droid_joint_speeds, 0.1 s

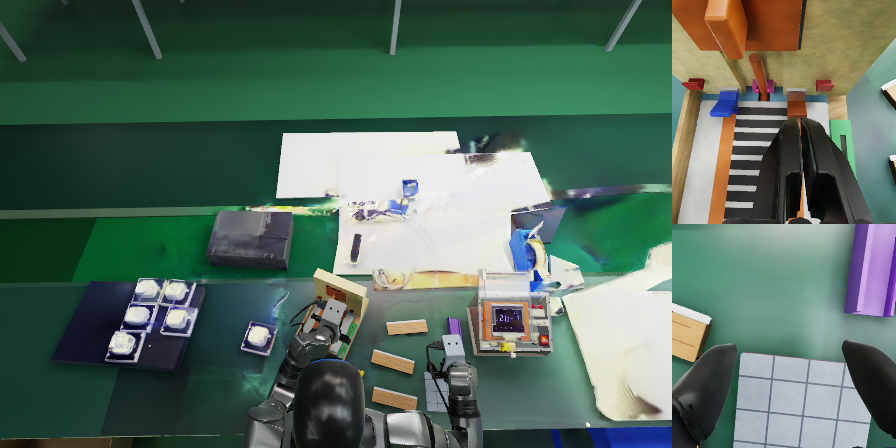R joints 0 -43 -25 -23 23 84 30, 204 -298 45, 44 8 -89, 5 -100 -7, 69. L joints -39 2 -14 -18 -42 83 35, 317 -11 115, 67 -32 -67, -42 -91 0, 2. Camera -97 -6 1178, 57 0 -82, -1 -100 -1

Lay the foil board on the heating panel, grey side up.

[-0.25, -0.03, 0.12, 0.17, -0.06, 0.28, -0.12, 0.14, 0.00, 0.00, 0.00, 0.00, 0.00, 0.00, 0.00, 0.97]
